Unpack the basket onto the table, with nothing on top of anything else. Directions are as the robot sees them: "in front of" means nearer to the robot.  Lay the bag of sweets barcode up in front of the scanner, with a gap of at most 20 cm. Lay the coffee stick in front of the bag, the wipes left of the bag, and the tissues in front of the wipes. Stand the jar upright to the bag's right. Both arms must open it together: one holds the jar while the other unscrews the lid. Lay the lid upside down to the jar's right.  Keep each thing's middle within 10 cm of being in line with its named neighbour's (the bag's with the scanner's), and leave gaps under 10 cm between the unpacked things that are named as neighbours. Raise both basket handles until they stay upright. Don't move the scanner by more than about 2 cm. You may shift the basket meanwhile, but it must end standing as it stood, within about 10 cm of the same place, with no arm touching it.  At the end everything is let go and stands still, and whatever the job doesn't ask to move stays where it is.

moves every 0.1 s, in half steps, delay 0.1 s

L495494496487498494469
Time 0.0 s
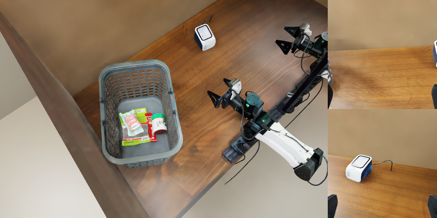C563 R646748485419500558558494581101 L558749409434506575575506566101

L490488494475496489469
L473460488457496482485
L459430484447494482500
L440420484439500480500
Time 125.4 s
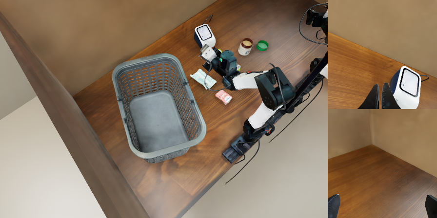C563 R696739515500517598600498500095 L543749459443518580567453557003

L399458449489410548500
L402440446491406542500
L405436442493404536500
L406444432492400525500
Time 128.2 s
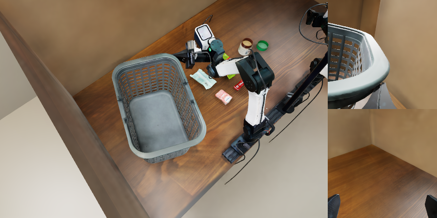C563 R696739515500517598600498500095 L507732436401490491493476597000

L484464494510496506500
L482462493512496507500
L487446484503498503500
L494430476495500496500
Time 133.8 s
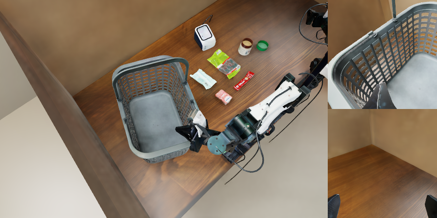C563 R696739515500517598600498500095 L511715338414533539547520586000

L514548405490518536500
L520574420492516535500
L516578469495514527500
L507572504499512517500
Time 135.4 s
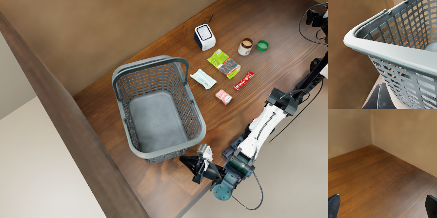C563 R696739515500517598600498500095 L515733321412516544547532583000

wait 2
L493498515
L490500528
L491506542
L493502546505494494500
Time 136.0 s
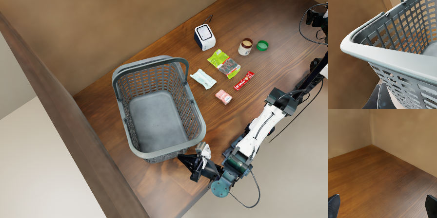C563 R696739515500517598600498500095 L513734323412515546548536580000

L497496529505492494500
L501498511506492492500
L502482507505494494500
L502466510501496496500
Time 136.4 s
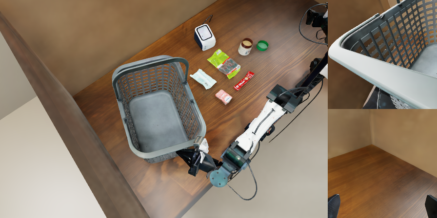C563 R696739515500517598600498500095 L512734328412515545548534581000

L500440513
L496412515
L491374526494498508500
L491350539494500510500
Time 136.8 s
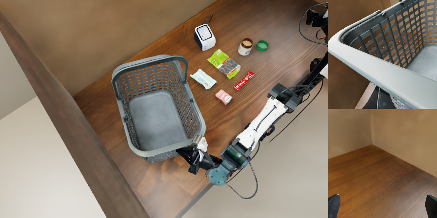C563 R696739515500517598600498500095 L511731329412519544548528583000

L488348558495500509500
L486364567
L482386571
L478396576500492500500
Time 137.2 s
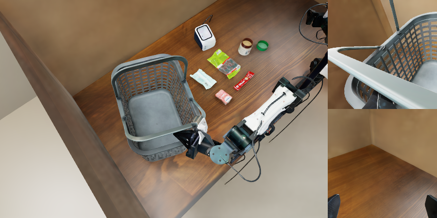C563 R696739515500517598600498500095 L508710339413517547549533580000

L480418574501490498500
L479432566503488497500
L482442553501486498500
L483450546500484500500
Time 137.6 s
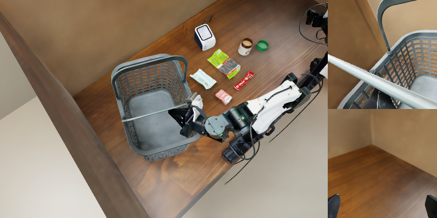C563 R696739515500517598600498500095 L504699354415518549552533579000

L488456539500484503500
L490458534500484503500
L494458523499484504500
L495458512499486507500
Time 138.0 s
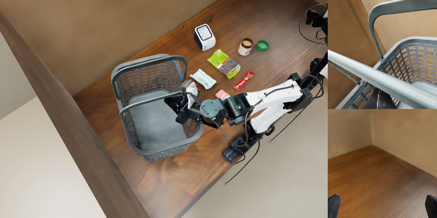C563 R696739515500517598600498500095 L501698363415520549553531579000

L498462506499486507500
L499462504499488507500
L499462507499488507500
L500460506499488507500
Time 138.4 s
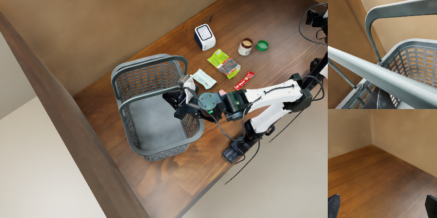C563 R696739515500517598600498500095 L499697367415521548552531580000

L500460506499490507500
L500460506499490510500
L502464501501490508500
L503466497499490507500
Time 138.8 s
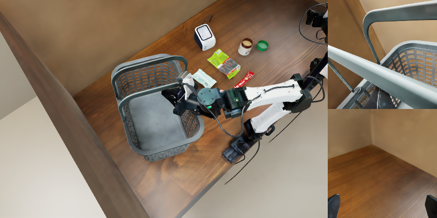C563 R696739515500517598600498500095 L498697369414521547551531580000

L505468494499490507500
L506466492499492507500
L506466492499492507500
L506466492501492508500
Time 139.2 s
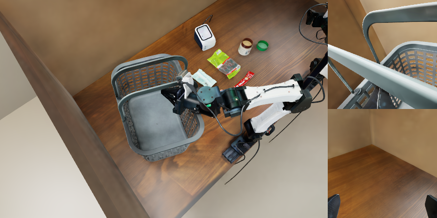C563 R696739515500517598600498500095 L498696370414521546550532580000

L508470494499494507500
L507476495500496506500
L504484498
L503494500
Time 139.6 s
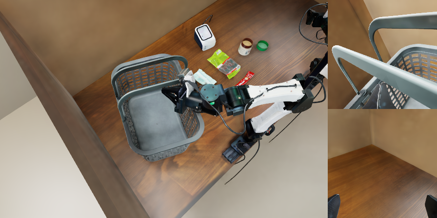C563 R696739515500517598600498500095 L499693369412518544547533582000

hold
L496506499
L496506499
L496506499
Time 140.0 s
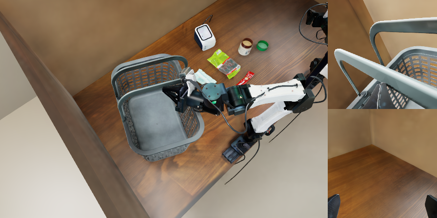C563 R696739515500517598600498500095 L499692369412517543547534582000

L497506500
L497506500
L497506500
L498506499
L498506499
L517506464500500497540
L535506430500500497540
L562504414500502500533
L585494423499508504511
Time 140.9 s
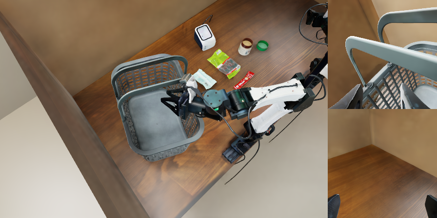C563 R696739515500517598600498500095 L501693360410519540544531584042

L596492447498514506505
L592496465498518506500
L560500490496518505500
L535498508498516506500
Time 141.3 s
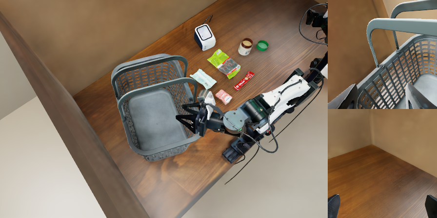C563 R696739515500517598600498500095 L514692347410519538542530585049

L520494517496514507500
L517496511499510504500
L512498507497506503500
L510500506
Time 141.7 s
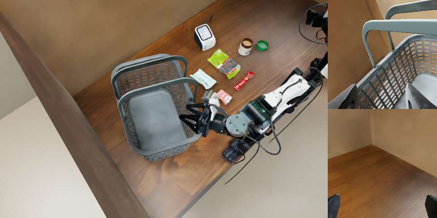C563 R696739515500517598600498500095 L516692348411517542546532583049

L509500505
L507502504
L503504500
L500506500
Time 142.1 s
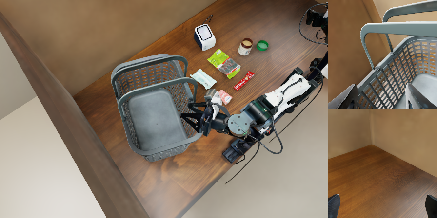C563 R696739515500517598600498500095 L517691349412516544547534582049

L498506499
L498506499
L498506499
L498506499
L498504499
hold
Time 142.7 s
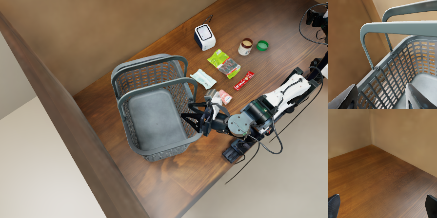C563 R696739515500517598600498500095 L517691349412517544547534582049

hold
hold
hold
hold
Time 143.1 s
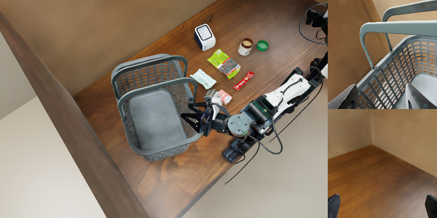C563 R696739515500517598600498500095 L517691349412517544547533582049

hold
hold
hold
hold
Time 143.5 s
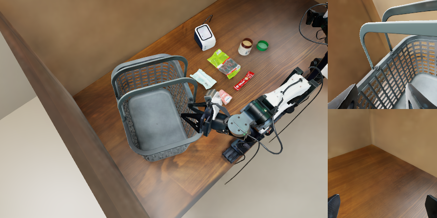C563 R696739515500517598600498500095 L517691349412517544547533582049

hold
hold
hold
hold
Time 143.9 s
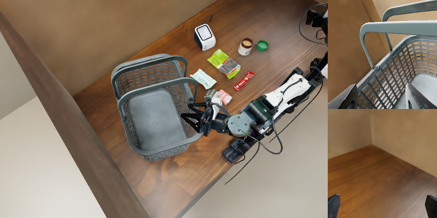C563 R696739515500517598600498500095 L517691349412517544547533582049

done
